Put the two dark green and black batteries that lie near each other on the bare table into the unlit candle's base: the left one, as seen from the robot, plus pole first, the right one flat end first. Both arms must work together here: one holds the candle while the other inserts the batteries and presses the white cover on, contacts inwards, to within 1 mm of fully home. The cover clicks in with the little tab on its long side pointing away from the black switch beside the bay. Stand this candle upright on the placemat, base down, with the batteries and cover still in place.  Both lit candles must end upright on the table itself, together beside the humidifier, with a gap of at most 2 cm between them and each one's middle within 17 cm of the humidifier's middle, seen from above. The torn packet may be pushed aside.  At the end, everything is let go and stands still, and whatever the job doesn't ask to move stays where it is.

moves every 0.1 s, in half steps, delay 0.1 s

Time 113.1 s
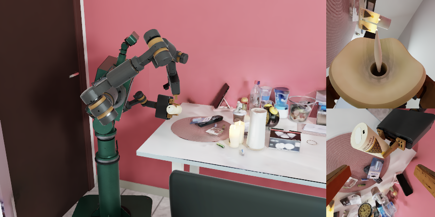C520 R515652710510587549483453587071e490562604 L521680722570491429508403521052e396709772 E500547

L498500498560494440490
L498500498533498467490
L498502498506500494490
hold
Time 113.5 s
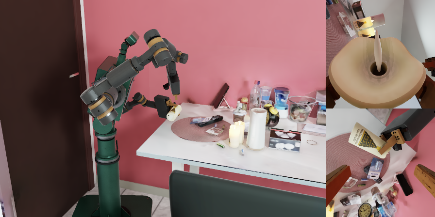C520 R515652710510587549483453587071e490562604 L521681722570491429476404488052e399714783 E500547

hold
hold
L502500490506504496490e514506500
L509502464525510481490e548520496
L522506439549518464490e590534491
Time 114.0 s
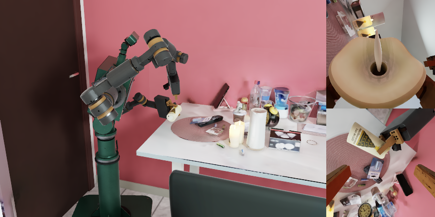C520 R515652710510587549483453587071e490562604 L521681720568493427472405484052e402716783 E500547

L534508429566524450490e628538486
L548508432576524440490e652530485
L560506446582522437490e662518485
L567500466580518439490e662502485
